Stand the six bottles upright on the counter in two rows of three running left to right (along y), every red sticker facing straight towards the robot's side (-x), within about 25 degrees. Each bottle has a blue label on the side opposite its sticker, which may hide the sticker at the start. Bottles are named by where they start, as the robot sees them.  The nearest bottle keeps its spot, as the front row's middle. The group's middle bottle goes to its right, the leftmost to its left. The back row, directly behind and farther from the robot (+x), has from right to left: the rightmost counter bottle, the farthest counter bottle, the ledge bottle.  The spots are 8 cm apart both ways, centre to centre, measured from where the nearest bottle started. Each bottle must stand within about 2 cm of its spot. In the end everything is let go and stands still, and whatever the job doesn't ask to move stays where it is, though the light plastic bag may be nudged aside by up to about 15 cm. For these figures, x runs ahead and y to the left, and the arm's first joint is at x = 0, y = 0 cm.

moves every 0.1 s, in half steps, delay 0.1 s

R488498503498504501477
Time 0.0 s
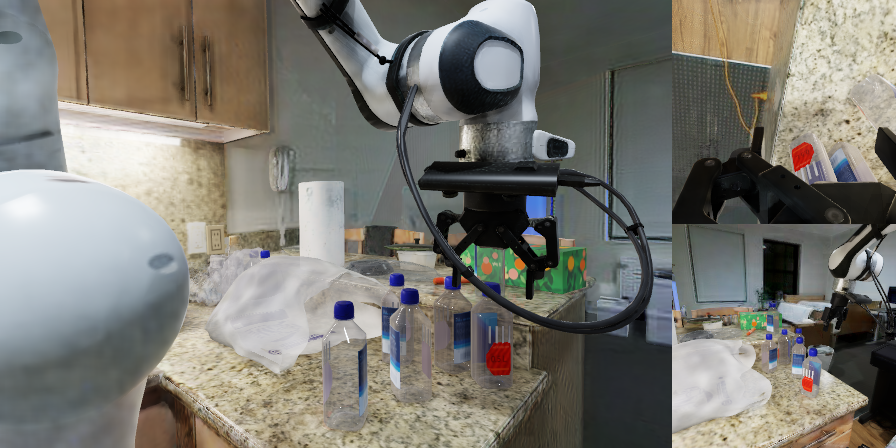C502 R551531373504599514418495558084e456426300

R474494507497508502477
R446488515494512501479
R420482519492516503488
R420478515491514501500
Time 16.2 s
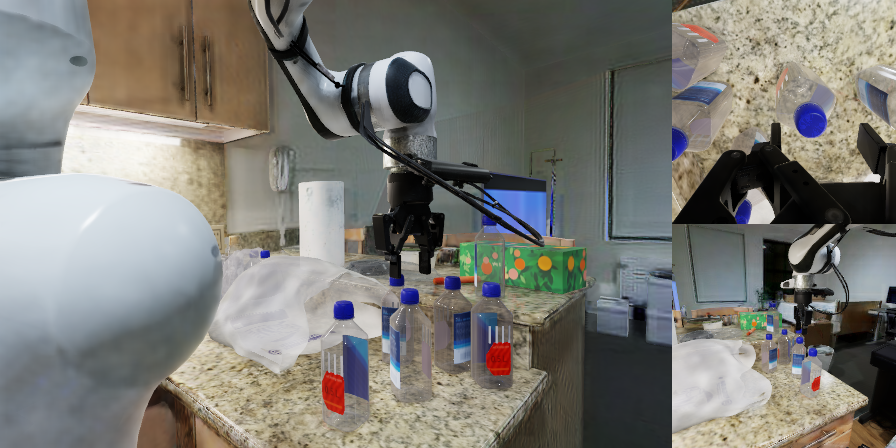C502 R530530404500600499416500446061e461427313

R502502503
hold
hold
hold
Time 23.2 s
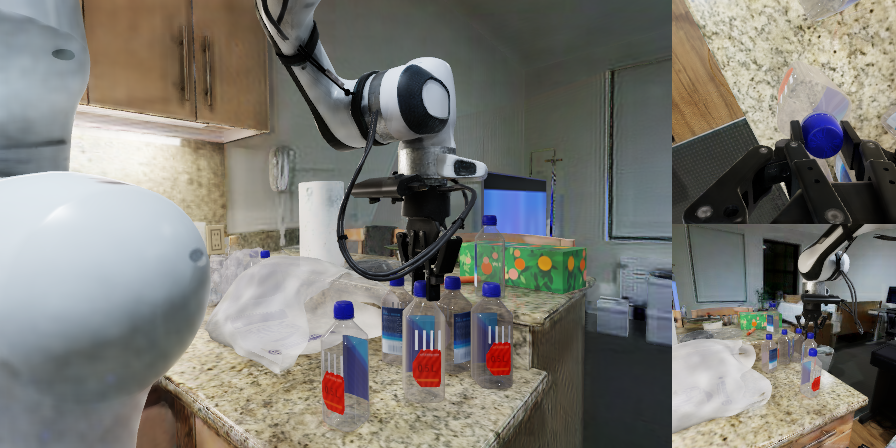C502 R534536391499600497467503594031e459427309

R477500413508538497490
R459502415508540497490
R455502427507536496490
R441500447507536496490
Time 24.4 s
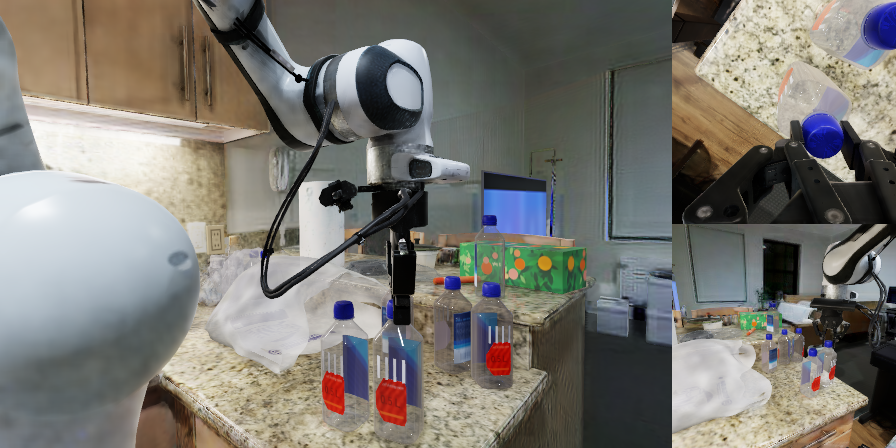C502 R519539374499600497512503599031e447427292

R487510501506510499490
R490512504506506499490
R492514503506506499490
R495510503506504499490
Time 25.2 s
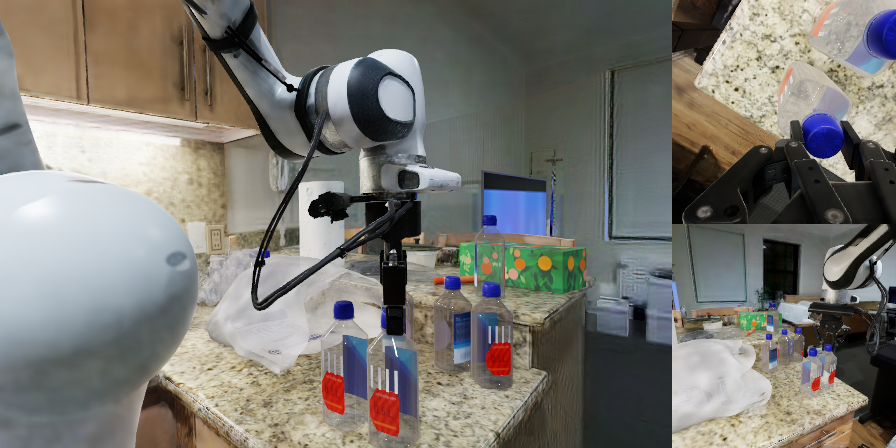C502 R518541374500600498516502599031e446427292

R498502504
R498502504
R495502503
R495502503
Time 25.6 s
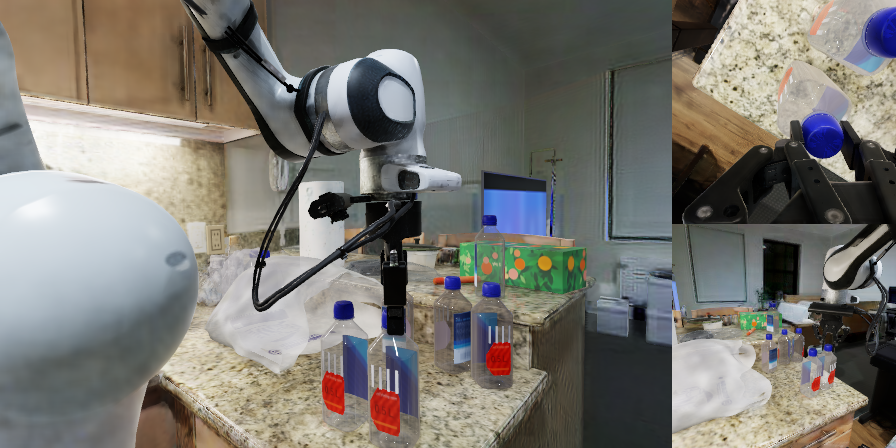C502 R518541374500600498517502599031e446427291

R495502503
R495502503
R497502502
hold
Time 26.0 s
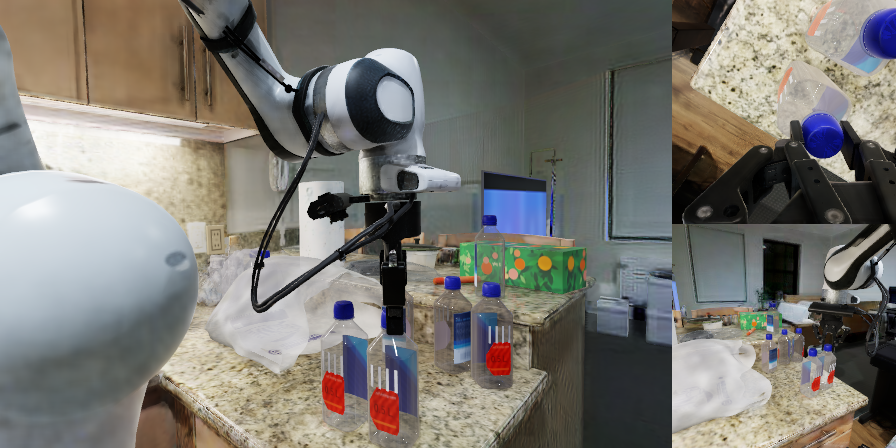C502 R518541374500600500517500599031e446427291

hold
hold
R497502499501498502530
R497502499501498502530
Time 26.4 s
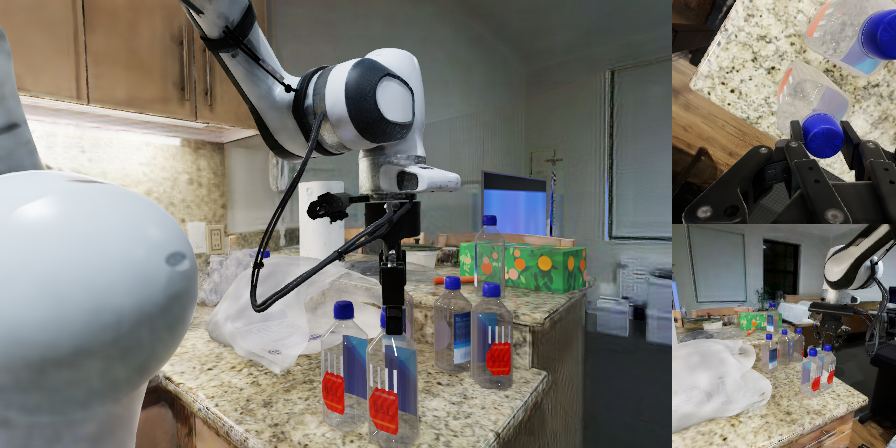C502 R518541374500600500518500598031e445427291

R499502498501498502530
R502498499500498500524
R506494501500498500516
R507492503502498499507
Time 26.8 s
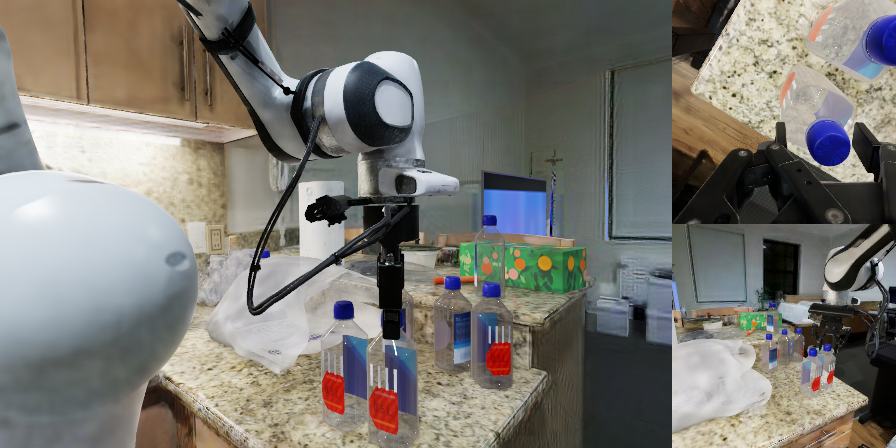C502 R517542374499600500518500598061e445427291

R507492503
R506492501
R504494500
R504494500
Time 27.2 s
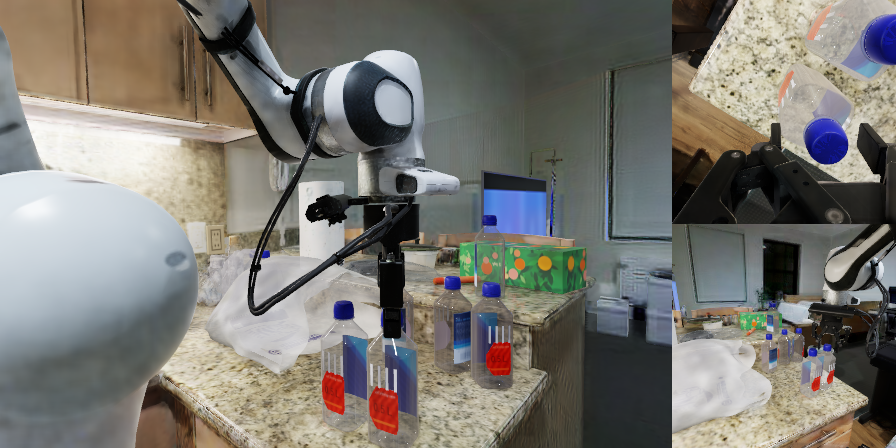C502 R517542374500600500517500599061e445427291

R503496501
hold
hold
R499486498498506501500
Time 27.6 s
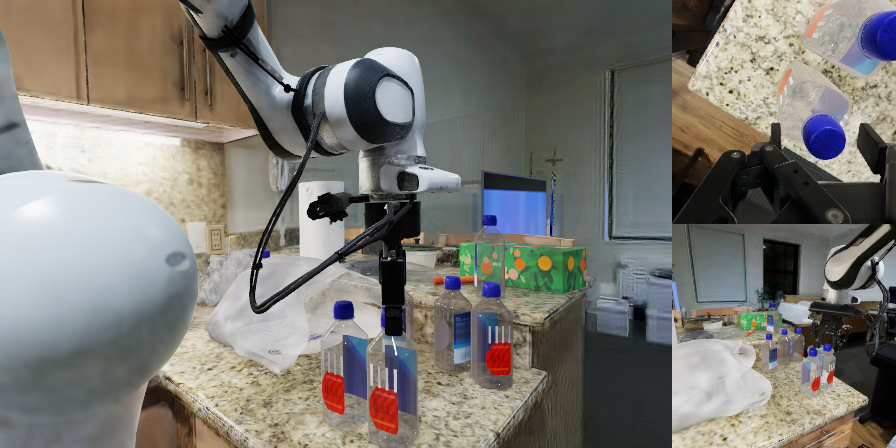C502 R518541374500600501517499599061e445427290

R499472498498512501500
R499434506498522501500
R497402511497532502500
R501414539497534502500
R505438565496532500500
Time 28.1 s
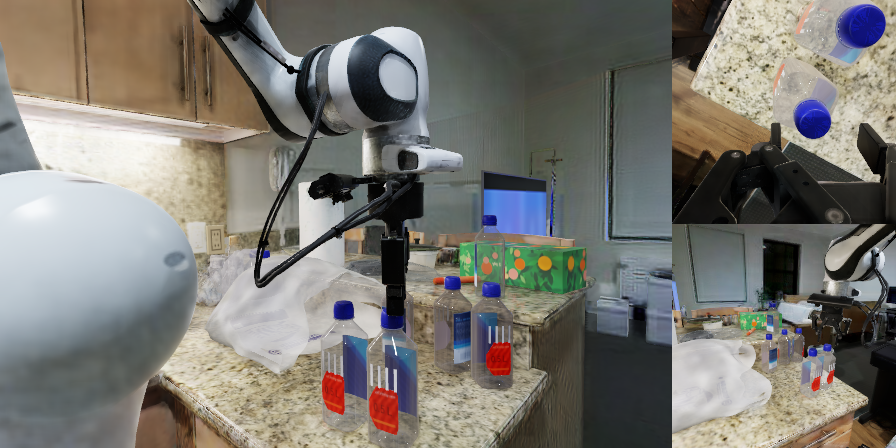C502 R519530377500600502527498596061e444428290

R507472583494530501500
R509496594492530503500
R514510602492530505500
R517514607492530505500
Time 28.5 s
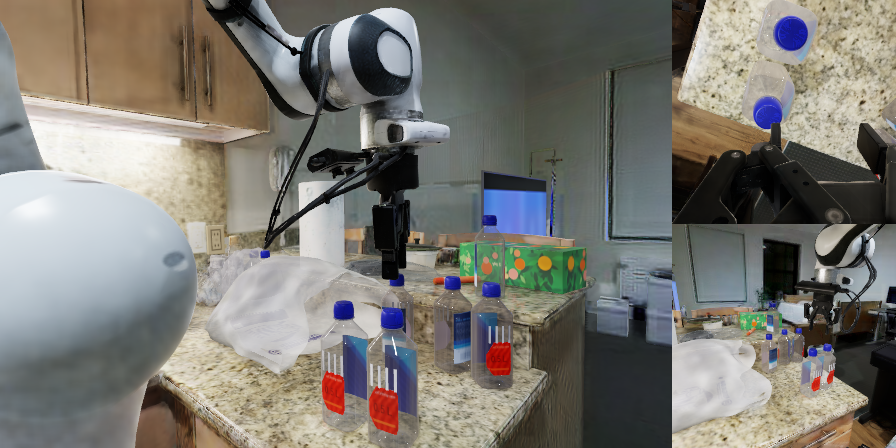C502 R521525388502600503539496592061e447427295

R513514581493522504500
R514514583493522504500
R512512587495524503500
R512510599495526503500
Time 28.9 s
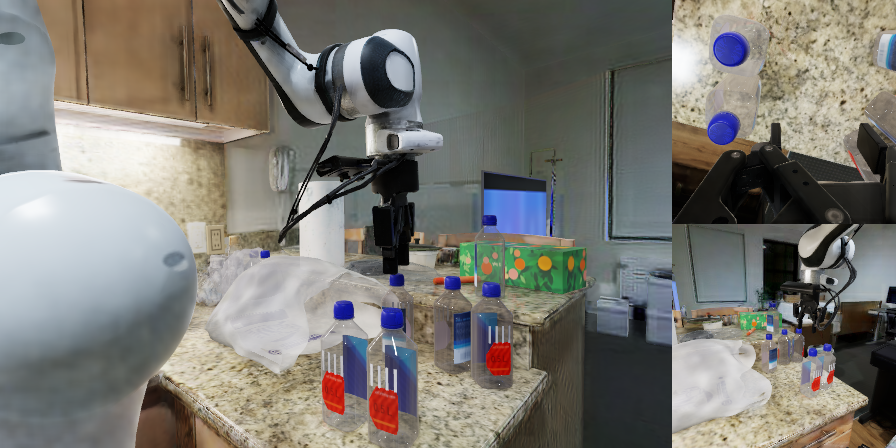C502 R524526399501600502547498588061e453426306

R506510581495520503500
R506512586495522503500
R507512590496524505500
R507510599496526505500
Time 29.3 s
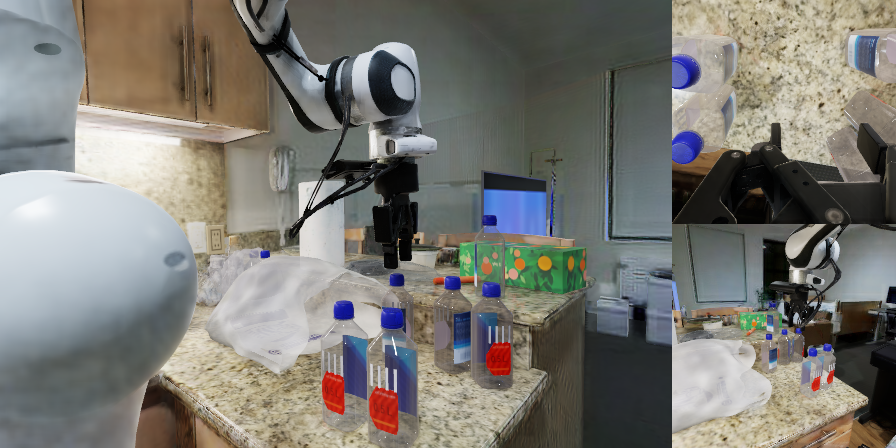C502 R526526411502600503555497584061e458427314

R502512579494522506500
R502514583493522504500
R503514585493524504500
R503512588493524504500
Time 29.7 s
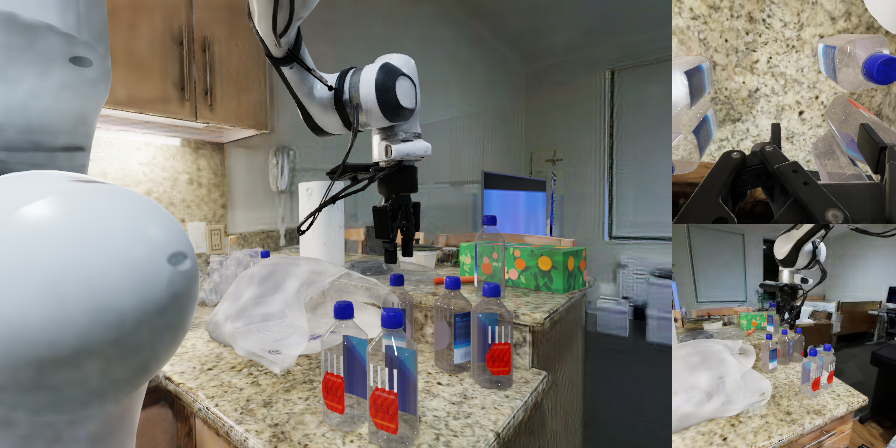C502 R529526422501600503562497578061e463429322

R500514573493520504500
R500518564493518504500
R501522554493516504500
R499522548492516503500
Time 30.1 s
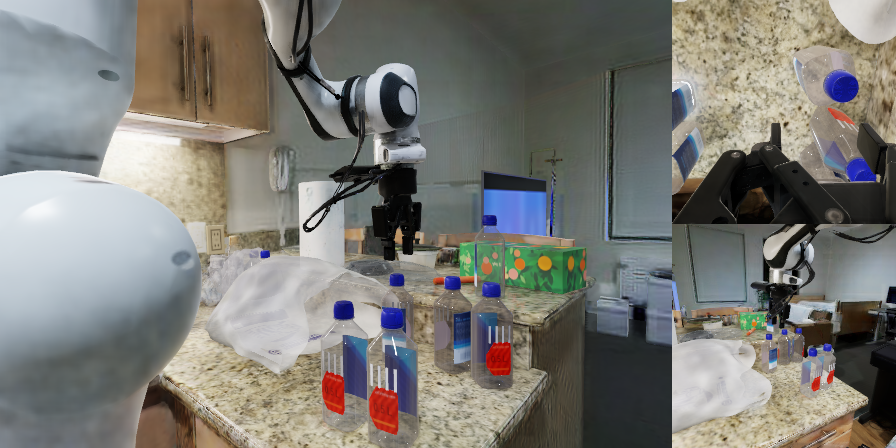C502 R530526431501600503568497573061e467432329

R495520541492514503500
R492520536492512503500
R492518529494510501500
R491518524494510501500
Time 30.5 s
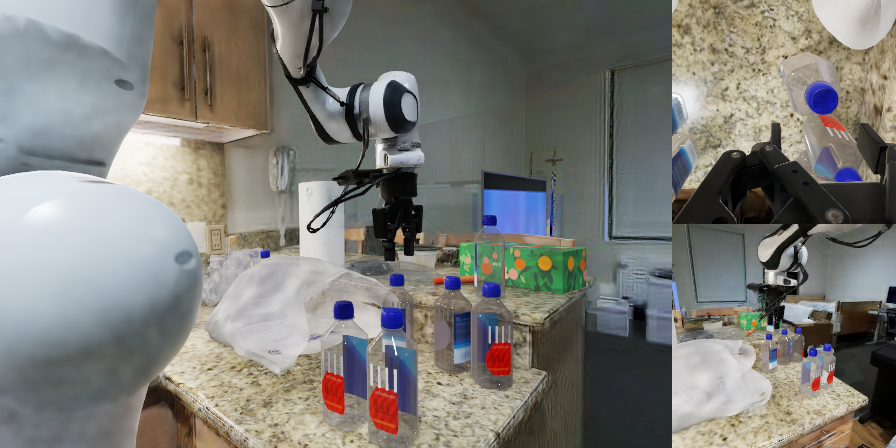C502 R531527436500600503571498571061e470434333

R492518521494508501500
R490520522494508501500
R489520521494508501500
R489518516494506501500
